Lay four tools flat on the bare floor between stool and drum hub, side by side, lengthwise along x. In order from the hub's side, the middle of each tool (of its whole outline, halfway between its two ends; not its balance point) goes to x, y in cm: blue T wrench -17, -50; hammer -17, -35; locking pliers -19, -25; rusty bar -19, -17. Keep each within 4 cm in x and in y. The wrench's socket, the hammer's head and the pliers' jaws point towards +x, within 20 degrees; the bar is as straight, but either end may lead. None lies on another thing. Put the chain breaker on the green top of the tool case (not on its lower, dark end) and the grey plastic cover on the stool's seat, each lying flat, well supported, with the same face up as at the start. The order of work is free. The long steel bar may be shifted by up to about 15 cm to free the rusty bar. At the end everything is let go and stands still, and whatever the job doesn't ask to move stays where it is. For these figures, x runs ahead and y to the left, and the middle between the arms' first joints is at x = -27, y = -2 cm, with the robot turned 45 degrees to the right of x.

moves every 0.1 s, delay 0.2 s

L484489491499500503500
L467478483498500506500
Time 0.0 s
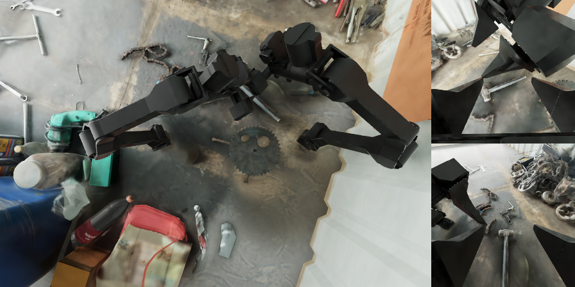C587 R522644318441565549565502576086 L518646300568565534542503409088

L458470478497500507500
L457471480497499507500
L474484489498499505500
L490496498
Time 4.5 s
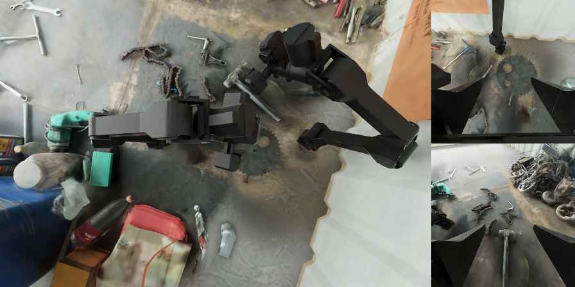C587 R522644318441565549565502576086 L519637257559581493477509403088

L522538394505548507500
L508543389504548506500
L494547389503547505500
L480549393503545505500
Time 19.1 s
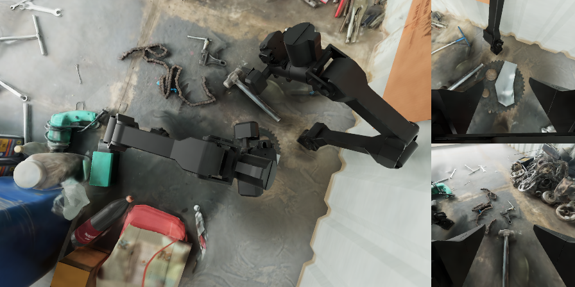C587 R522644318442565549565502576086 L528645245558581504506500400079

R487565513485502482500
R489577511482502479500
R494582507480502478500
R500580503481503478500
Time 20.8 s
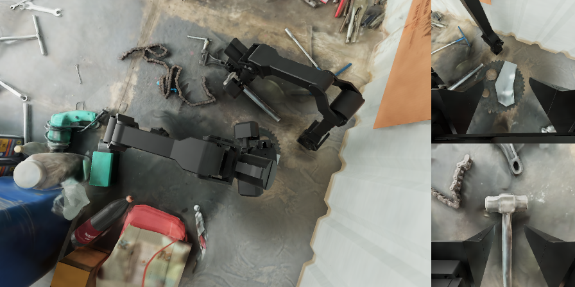C587 R520702321489599511570500572051 L528645245558581504506500400079

R501514497
R501514498
R500513500
R499511501
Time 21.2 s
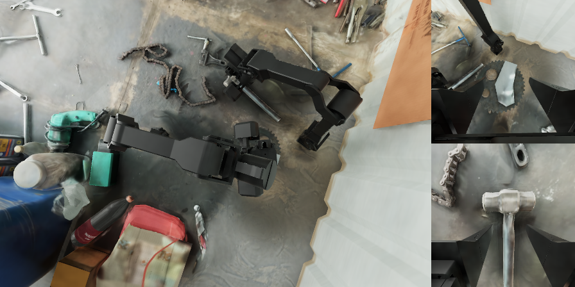C587 R520707320489599511570500572059 L528645245558581504506500400079

R500508500
R500505500
R500503500500500500460
R500501500500500500460
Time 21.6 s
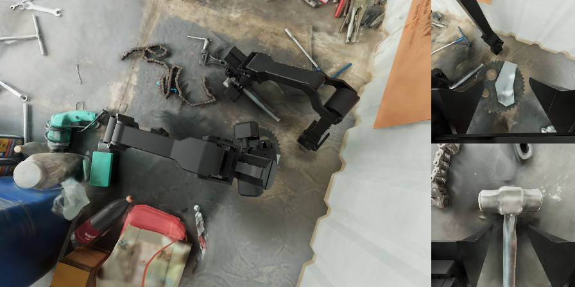C587 R520712320489599511570500572059 L528645245558581504506500400079

R500500500500500500460
R500500500500500500477
R501501500500500500480
R501500500500500500480
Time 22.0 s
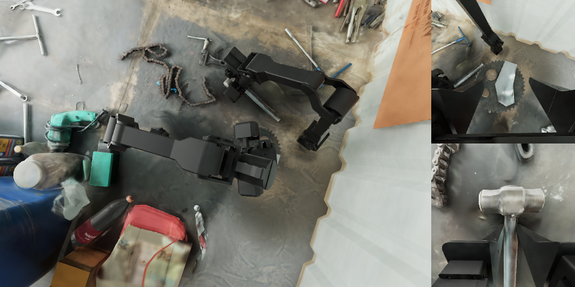C587 R520712320489599511569500572022 L528645245558581504506500400079

R501500500499500500480
R501478500
R501455499
R499463500
R496482503502500503490
R497497502
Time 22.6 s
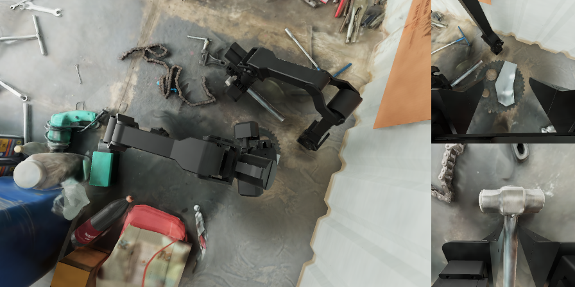C587 R522704319491599508569500572021 L528645245558581504506500400079

R498497501
R497495501
R497495501
R498496502
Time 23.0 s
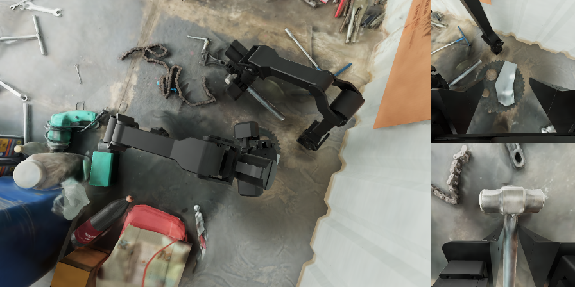C587 R521703320491599509570500572021 L528645245558581504506500400079

R499498500
hold
hold
hold
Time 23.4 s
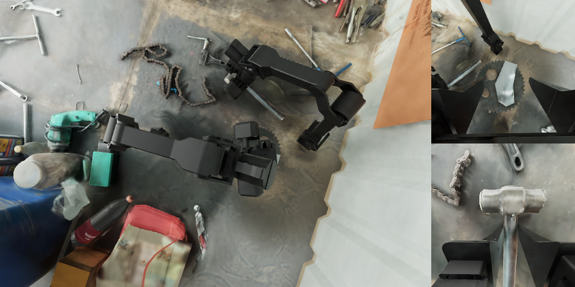C587 R521702320490599510570500572021 L528645245558581504506500400079

R504501510
R515503533500501499490
R531505559
R545506571501502499490
R548507565501502500490
R536506542
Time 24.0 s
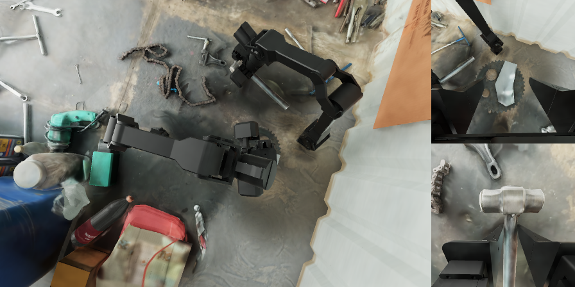C587 R526703332490599509571501571021 L528645245558581504506500400079

R515503517
R501500502
R498500499
hold
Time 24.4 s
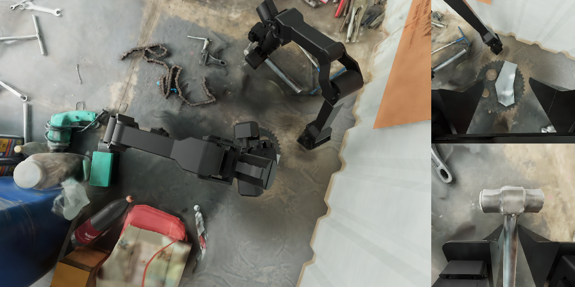C587 R541705350490599510572500570021 L528645245558581504506500400079

hold
hold
hold
R500506500500501500490
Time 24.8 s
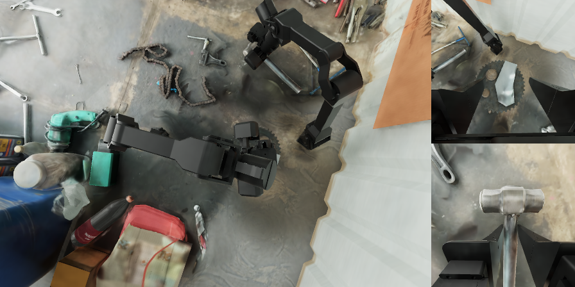C587 R540705350490599510572501570021 L528645245558581504506500400079

R501512500
R500513500
R500512499
R500510500
R500508500
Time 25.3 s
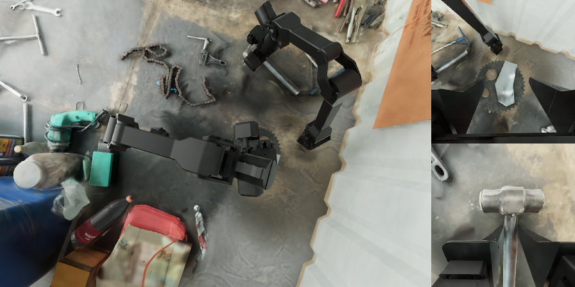C587 R540709349490599510572501569021 L528645245558581504506500400079

R500507500
R500503500500501499530
R501501500500501499530
R500501500500500500527
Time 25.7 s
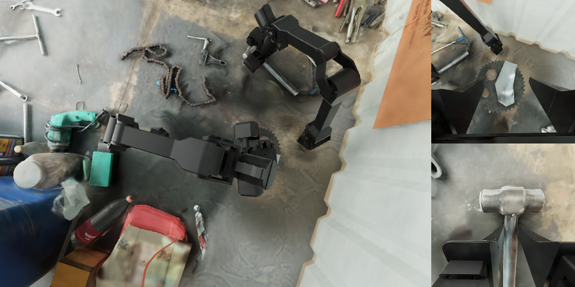C587 R540712350490599510572501569022 L528645245558581504506500400079

R501505498499499499506
R502505497
R502505497
R501504498
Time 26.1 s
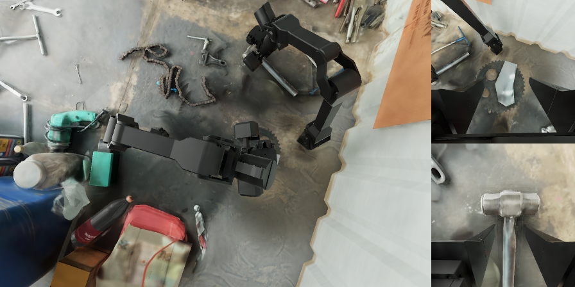C587 R540711350489599512573500569049 L528645245558581504506500400079

R501502499
R500486500
R501471499
R500462500
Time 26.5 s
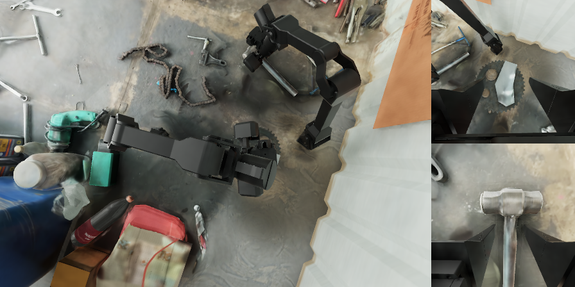C587 R540711350490599511573500569049 L528645245558581504506500400079

R500461499
R500477500
R501492500
hold
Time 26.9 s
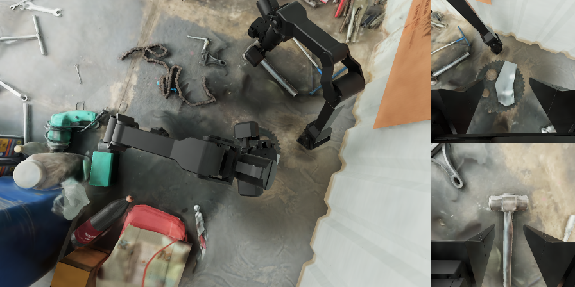C587 R540698350490599511573500569049 L528645245558581504506500400079

hold
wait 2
R507501502
R526504507499502499500
R552509511499504498500
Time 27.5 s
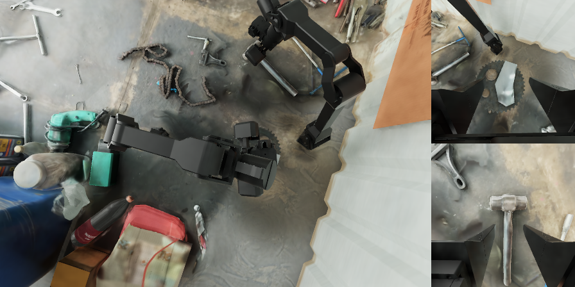C587 R540697350490599511573500569049 L528645245558581504506500400079

R573512510498504497500
R585514504498504497500
R589514496497505497500
R584515488497505498500
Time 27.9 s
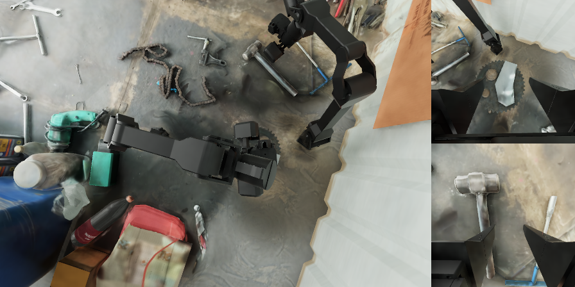C587 R563700353493599509576499565049 L528645245558581504506500400079

R572513483497504499500
R554510482498503499500
R533506487
R513502494
